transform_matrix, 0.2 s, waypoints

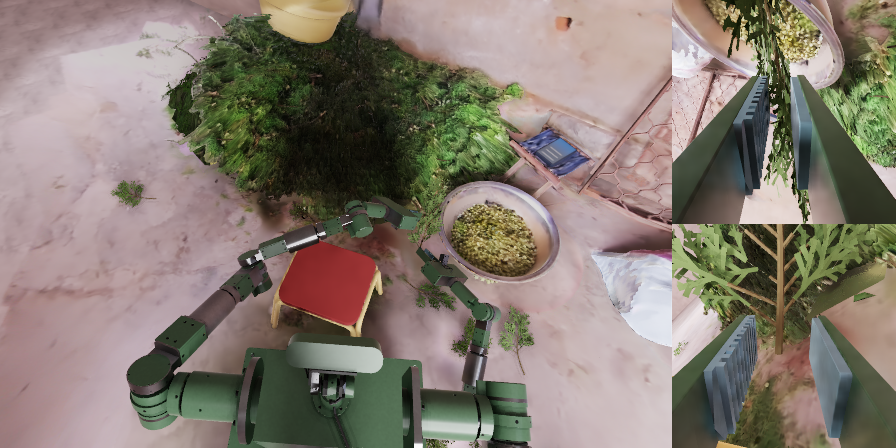R 552 -288 223, 82 51 -26, 28 -76 -59, 29. L 629 -244 339, 35 -76 -55, 72 59 -36, 12. Camera -128 -4 1405, 55 2 -84, 7 -100 2
right matrix: 0.499 0.278 0.820 0.552 -0.411 -0.757 0.507 -0.288 0.762 -0.591 -0.264 0.223; gripper: 0.029
left matrix: -0.595 0.723 0.351 0.629 0.271 0.591 -0.759 -0.244 -0.757 -0.357 -0.548 0.339; gripper: 0.012

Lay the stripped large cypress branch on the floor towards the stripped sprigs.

right matrix: 0.498 0.281 0.820 0.566 -0.410 -0.757 0.508 -0.280 0.764 -0.590 -0.262 0.220; gripper: 0.022
left matrix: -0.595 0.724 0.351 0.629 0.271 0.591 -0.760 -0.244 -0.757 -0.357 -0.548 0.339; gripper: 0.000
